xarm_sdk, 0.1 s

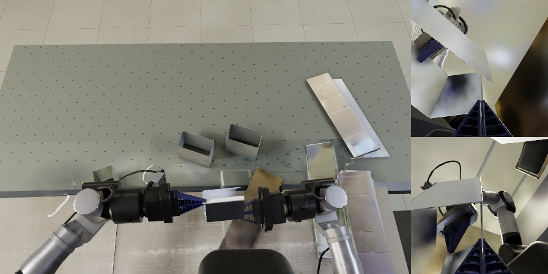R 307 -39 219, -9 100 1, -88 -8 -47, 2. L 316 44 317, 9 -100 0, 44 4 90, 3. Camera 62 36 1174, 46 0 -89, -1 -100 0
right.set_servo_cartesian([306.6, -39.1, 218.9, -88.2, 61.9, 7.0])
right.set_gripper_position(12)
left.set_servo_cartesian([315.9, 43.8, 316.8, 89.8, 26.0, 5.1])
left.set_gripper_position(26)

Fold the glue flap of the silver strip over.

right.set_servo_cartesian([309.4, -39.0, 216.9, -89.2, 54.4, 6.1])
right.set_gripper_position(0)
left.set_servo_cartesian([310.7, 42.6, 310.8, 89.7, 33.5, 5.0])
left.set_gripper_position(0)
